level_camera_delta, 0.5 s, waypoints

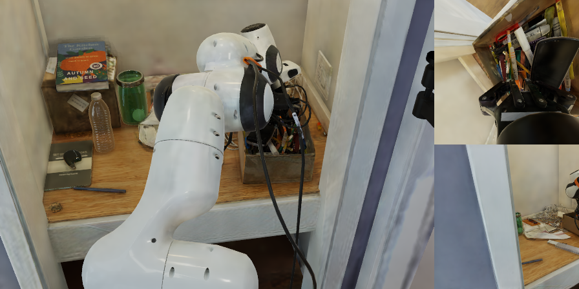R 201 871 1173, 32 95 -5, -88 31 36, 19. Camera 961, 0 62 79, 100 0 0

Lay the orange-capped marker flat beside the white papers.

R500503491499501501481
